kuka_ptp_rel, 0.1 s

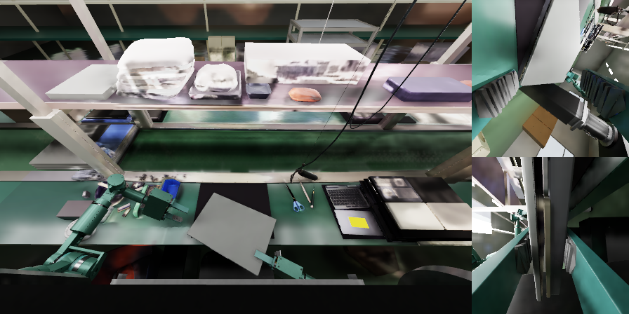R joints -131 97 88 -74 117 58 -64, 157 -93 50, 45 88 -16, -7 -15 -99, 30. L joints 73 78 -93 -70 -73 95 -16, 312 256 96, -22 -86 -46, 24 -51 83, 76. Torso joints 14. Base. Camera 60 1 821, 64 0 -77, 0 -100 0

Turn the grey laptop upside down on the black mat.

R: PTP_REL {A1 -0.28, A2 -0.02, A3 -0.10, A4 -0.78, A5 -0.25, A6 -0.30, A7 0.45}
R: GRIP(0.0)
L: GRIP(75.3)
